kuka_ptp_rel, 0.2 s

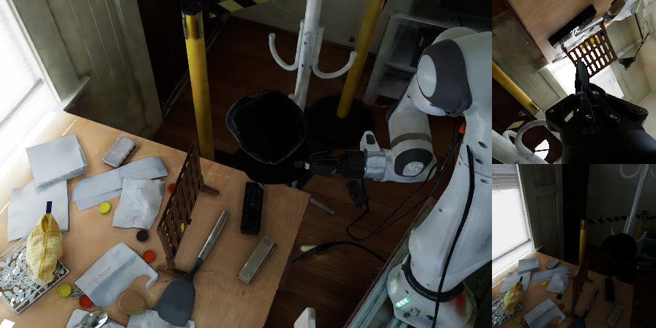R joints -25 16 -19 -161 101 87 -141, 410 -42 168, 81 59 -2, -48 68 55, 8. Camera 110 563 1144, 35 -44 -83, -78 -63 0

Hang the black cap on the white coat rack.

PTP_REL {A1 -0.95, A2 2.25, A3 0.07, A4 1.73, A5 1.02, A6 -2.43, A7 -2.68}
GRIP(0.0)
